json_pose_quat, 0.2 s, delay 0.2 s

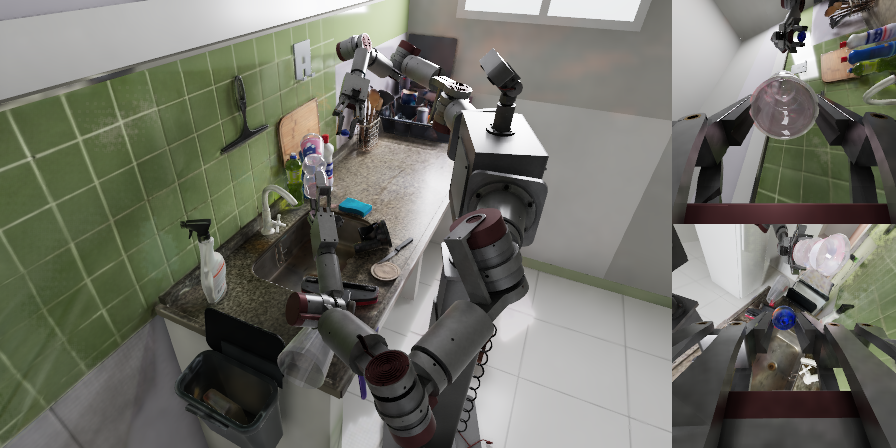R 364 -154 544, 8 82 -57, 94 13 32, 26. L 401 147 524, 27 -90 35, 28 -28 -92, 58. Camera 218 1063 1040, 12 -82 -56, -99 -14 0
{"right": {"position": [0.364, -0.154, 0.544], "rotation": [0.237, -0.524, -0.715, -0.398], "gripper": 0.026}, "left": {"position": [0.401, 0.147, 0.524], "rotation": [0.198, -0.027, 0.568, -0.798], "gripper": 0.058}}

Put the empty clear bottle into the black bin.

{"right": {"position": [0.373, -0.166, 0.455], "rotation": [0.151, -0.561, -0.766, -0.274], "gripper": 0.000}, "left": {"position": [0.435, 0.253, 0.493], "rotation": [0.373, -0.192, 0.553, -0.720], "gripper": 0.017}}
